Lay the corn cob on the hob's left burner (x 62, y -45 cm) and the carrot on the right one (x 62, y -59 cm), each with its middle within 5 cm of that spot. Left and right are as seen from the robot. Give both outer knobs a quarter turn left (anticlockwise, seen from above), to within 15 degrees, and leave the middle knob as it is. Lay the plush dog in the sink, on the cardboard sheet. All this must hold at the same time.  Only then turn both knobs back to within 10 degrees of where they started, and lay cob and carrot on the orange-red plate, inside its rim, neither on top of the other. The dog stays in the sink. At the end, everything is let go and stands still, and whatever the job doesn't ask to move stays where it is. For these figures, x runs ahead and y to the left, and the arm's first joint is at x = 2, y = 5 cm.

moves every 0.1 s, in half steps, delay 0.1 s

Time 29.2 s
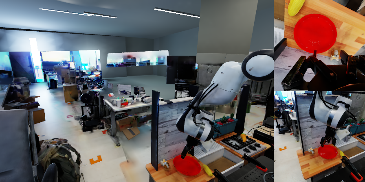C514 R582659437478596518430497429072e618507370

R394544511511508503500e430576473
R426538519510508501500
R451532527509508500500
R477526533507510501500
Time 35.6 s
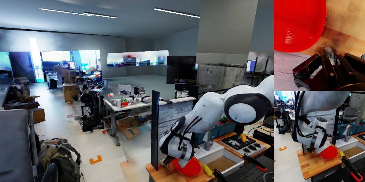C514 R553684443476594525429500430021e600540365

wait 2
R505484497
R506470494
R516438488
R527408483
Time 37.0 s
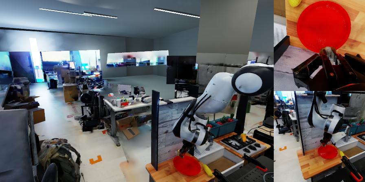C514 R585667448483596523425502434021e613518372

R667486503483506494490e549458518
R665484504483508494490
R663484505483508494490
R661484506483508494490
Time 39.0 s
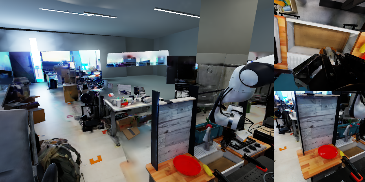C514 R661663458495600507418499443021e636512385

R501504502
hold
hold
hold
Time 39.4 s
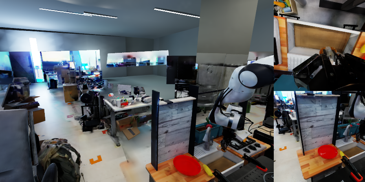C514 R662664458495600505418499443021e636513385

hold
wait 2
R502514499
R500528500
R499568503
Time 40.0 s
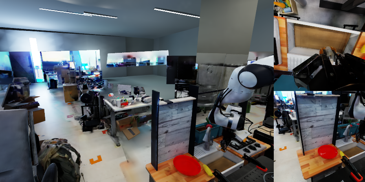C514 R661664458496600505418500443021e635514385

R496604505
R494638510
R495660516
R498654522505502502490
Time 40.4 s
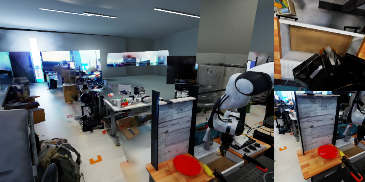C514 R661677456496600502418498443021e635523388

R500638525507502501490
R500610528508502502490
R498588529509502504490
R495566528509504504490
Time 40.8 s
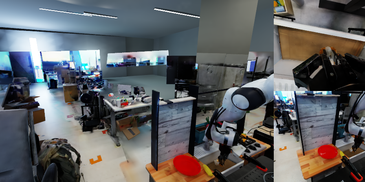C514 R661696456498600501419499442021e637540392

R496552525509506504490
R497532523509506504490
R496520518509506504490
R495510516509506504490
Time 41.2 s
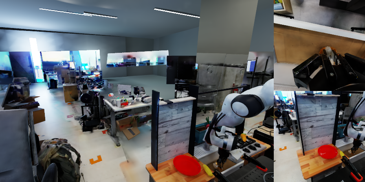C514 R661703458497600502419499441021e638547393

R496504514508506502490
R498502513506506503540
R499502510506506503540
R499504507506504503540
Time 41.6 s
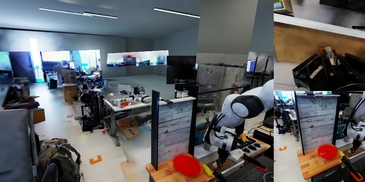C514 R660703459497600503418500442027e638548393

R500504504504502503537
R501502502501498502528
R501500502500496500519
R498498501500496500509
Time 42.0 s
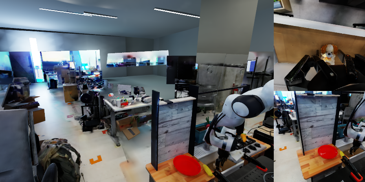C514 R661704459496600505417500444059e640548393

hold
hold
hold
hold
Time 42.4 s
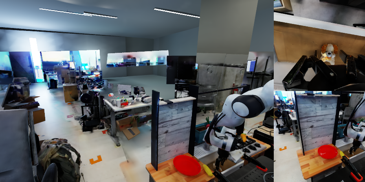C514 R660704460496600505418500443068e640548393

hold
R501486497
R501472497
R502436495
R502400492
R505356484
R502324476497502499500
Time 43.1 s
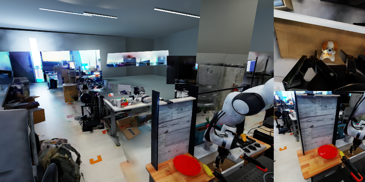C514 R661699462496600507418501443068e639543393

R481320453496510500500
R459328431494516501500
R424356401492530502488
R399384380490542503488
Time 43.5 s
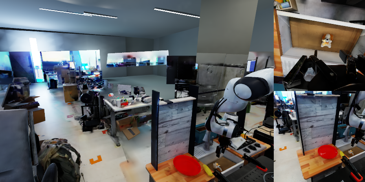C514 R659677462497600509416503446067e635525389

R379418366492552502491
R373440363494556501500
R382466371495554498500
R395484382496552497500
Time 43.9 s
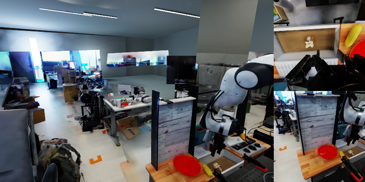C514 R639667447496600507406499466056e624512378

R416496403498546497500
R433500421498542497500
R456498442499532498500
R473496460499526498500
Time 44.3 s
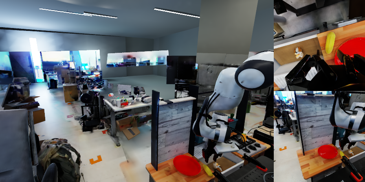C514 R623668433498600507401499485056e614510369

R491494475500518500500
R503492485500512500500
R508492489499508498500e494492490
R506492490499508498500e494492490
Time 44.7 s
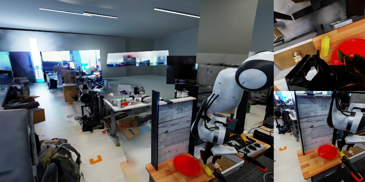C514 R620668430499600507400499492056e611510367

R506492490499506498500
R506492490499506498500
R507492492
R503492494
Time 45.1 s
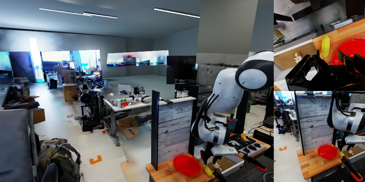C514 R621668430499600507400500494056e611510367

R500492496
R498492497
R498494497
R499496498
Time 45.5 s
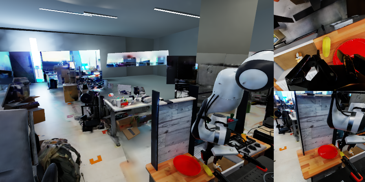C514 R621668429500600507400501495056e610510366

hold
hold
hold
hold
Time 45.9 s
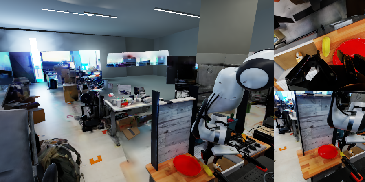C514 R621667429500600507400500495056e611509365

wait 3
R499514503
R498528501
R497552502496498500500
R495576503496498500500
R498588508
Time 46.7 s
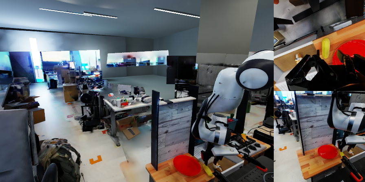C514 R621669428499600505400499495056e611510366

R497592511497496499500
R498582513
R496572514
R496554514
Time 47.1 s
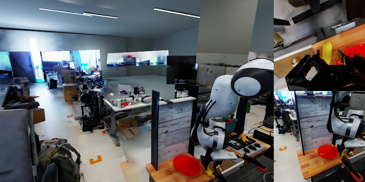C514 R621678427500600502400500494056e610517370

R495540512
R495528512
R495522512
R496522509503500501460
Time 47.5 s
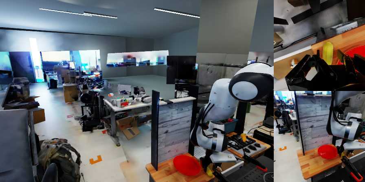C514 R621681428500600502400500494056e610521371

R498522508503500501460
R499520507502500499460
R501516506503500498460
R500508504503500498468
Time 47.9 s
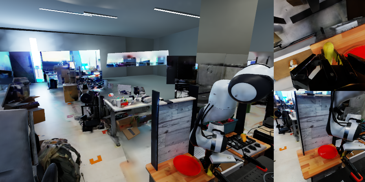C514 R620682428499600502400499494033e610522372

R502504503503500498478
R501504502502500499478
R503504501499500498478
hold
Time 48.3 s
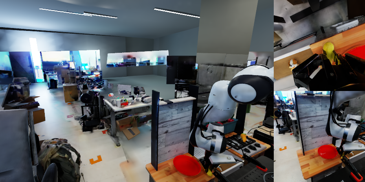C514 R620683429499600503400499494023e610523372

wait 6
R502488499
R502474499
R504436500
R507400501
R525374516
R538358522496504500490
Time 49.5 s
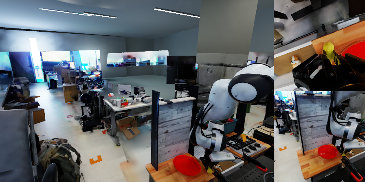C514 R622679433500600506400501493023e610520371

R566368541495506503490
R591382557493510504490
R615408562492510502490
R629428563492510502490
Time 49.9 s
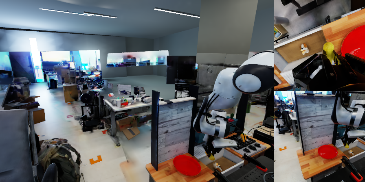C514 R631663444501600508400502494023e614512370

R637452561493510504490
R641466559493508504490
R643478559493506504490
R645486563493506504490
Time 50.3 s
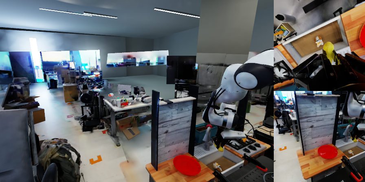C514 R654657456501600508400501500023e623510377

R644494568495504503490
R642498574494504501490
R637502584494504501490
R634504592494504501490
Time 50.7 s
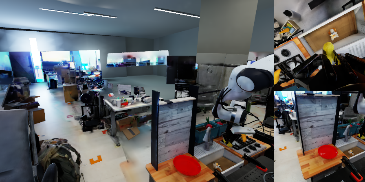C514 R677657467500600508400500504023e635515386

R630508601496504500490
R629510607495504498490e582602548
R620512607495504498490
R613512608495504498490
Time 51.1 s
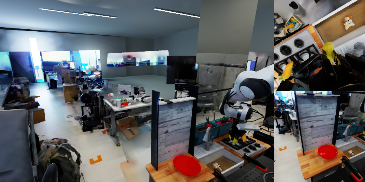C514 R697658481499600509400499507023e648526393

R595512596494504497490
R582510585492506498490
R559504563491504496490
R541500548493504495490
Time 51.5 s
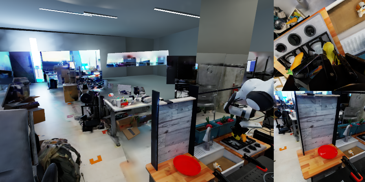C514 R712661494498599510400497508023e661540397

R521494529493502495490
R509490516493502495490
R503484505492502493490
R503480501492504493490
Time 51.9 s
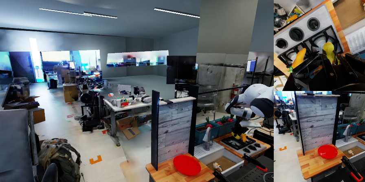C514 R716663499498599511400497508023e668548397

R505478497490504494490
R506476494490504494490
R504480495493504495490
R503486496496504497490
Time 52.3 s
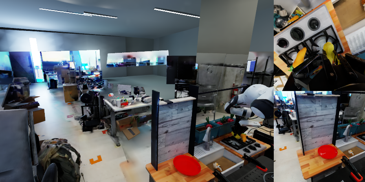C514 R716662500499600508400498508023e668548397

R500494496
R497498495
R495498496
R498498497
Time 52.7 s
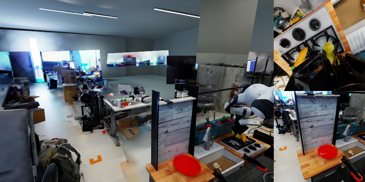C514 R716660500500600507400500510023e668548397

R498498497
R500500496
R500500496
hold
hold
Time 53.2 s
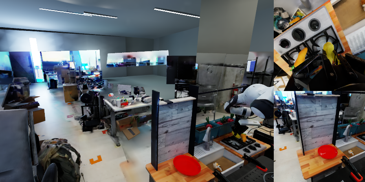C514 R716661499500600507400500510023e668548397

hold
R500496500
R500496500
R501496502
hold
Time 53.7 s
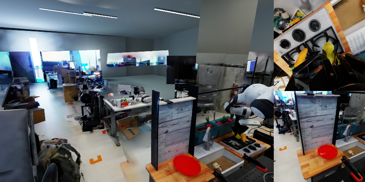C514 R716661499501600506401500510023e667548397

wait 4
R499514503
R497526504
R498548505
R499570507
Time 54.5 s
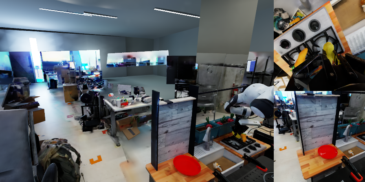C514 R716661499500600506401500510023e668548397

R503578510
R507580517
R507570521
R507558524
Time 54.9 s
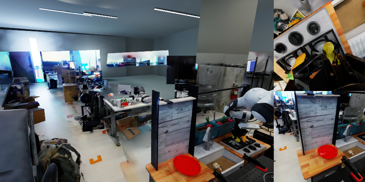C514 R715669497500600505400500509023e669554396

R506542522
R503528521
R502518520
R501514518
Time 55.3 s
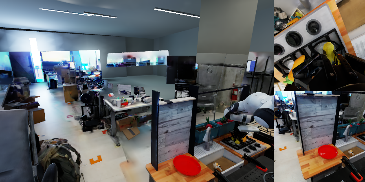C514 R716674498500600505400500509023e672559395

R501514513503502501531
R501514511502502499531
R500512509502500499530
R494504515503498501521e520512495
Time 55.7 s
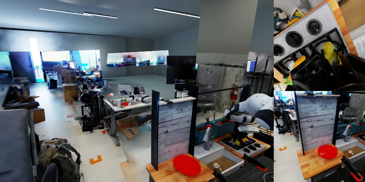C514 R717675498501600505401500511037e674561395

R490494519503498501512e514504497
R489486522
R493486516
R494494506
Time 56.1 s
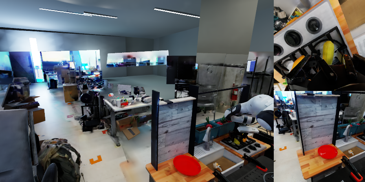C514 R717675500500600506401500510054e676563394

R496502497
R499504494
R502502495
R502502495
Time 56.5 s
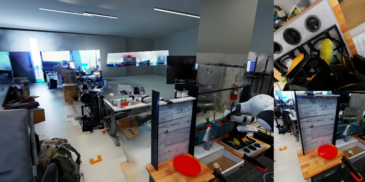C514 R716675501500600507400500510054e676563394

R502502495
R502502495
hold
hold
hold
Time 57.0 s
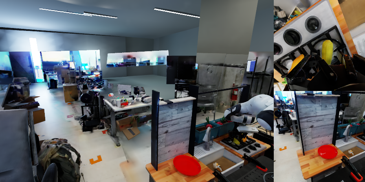C514 R716676500500600506401500510054e676563394

R498496501
R498496501
R498496501
R497482499
R497468499
R500442496500500500500
R501420493500502500500
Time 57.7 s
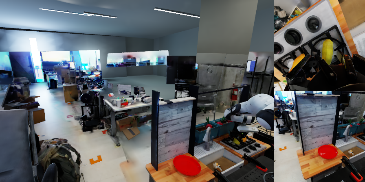C514 R717674500501600507401500511054e675561395

R515426487504516500500
R529438482507528501500
R553462475513550499500
R571482472519570496500
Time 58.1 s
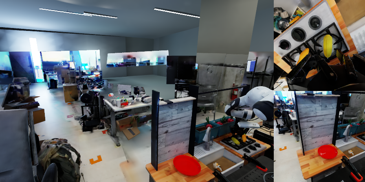C514 R719665501503599510402501518054e671552397

R589494471522584494500
R596498471527592494500
R600500474528596493500
R602502477528598493500
